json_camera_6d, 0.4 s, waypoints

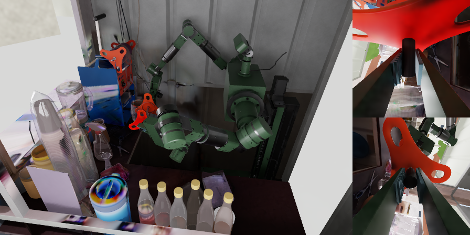R -145 -83 1314, -14 67 -73, 16 -71 -68, 18. L -175 47 1177, -75 -20 63, 33 72 61, 17. Camera 905, 0 -83 -56
{"right": {"position": [-0.145, -0.083, 1.314], "rotation": [0.978, 0.210, 0.009, 0.159, -0.711, -0.685], "gripper": 0.018}, "left": {"position": [-0.175, 0.047, 1.177], "rotation": [0.579, -0.662, 0.476, 0.327, 0.723, 0.608], "gripper": 0.017}}

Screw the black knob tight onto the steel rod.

{"right": {"position": [-0.146, -0.073, 1.305], "rotation": [0.977, 0.213, 0.012, 0.162, -0.706, -0.689], "gripper": 0.000}, "left": {"position": [-0.175, 0.047, 1.176], "rotation": [0.580, -0.661, 0.476, 0.326, 0.724, 0.608], "gripper": 0.000}}
